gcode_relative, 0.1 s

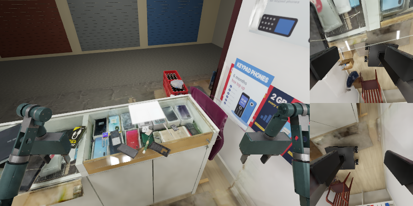R 469 -430 102, -2 -2 -100, -1 -100 2, 80. L 469 431 99, -2 2 -100, 2 -100 -2, 80. Base. Camera 103 -2 694, 80 1 -60, 0 -100 0

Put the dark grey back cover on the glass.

M100 (base) 3.3 3.0 -0.6
